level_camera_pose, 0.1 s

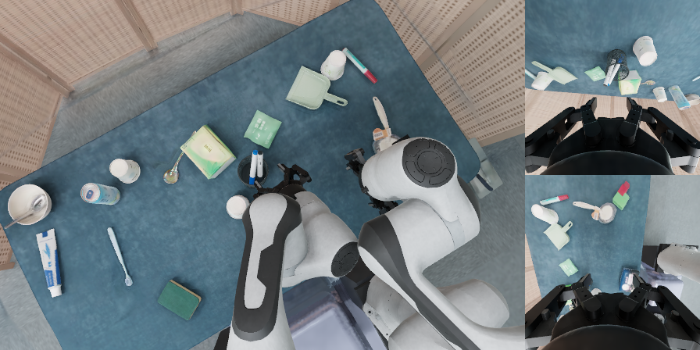R 223 818 80, 0 100 1, 51 1 -86, 85. L 22 900 106, -38 76 53, -80 2 -60, 60. Camera 1141, 0 99 12, 100 0 0
R556704270500600501551501414085 L506725276462576553420502440060

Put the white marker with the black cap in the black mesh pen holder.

L504724274461576552420500440060
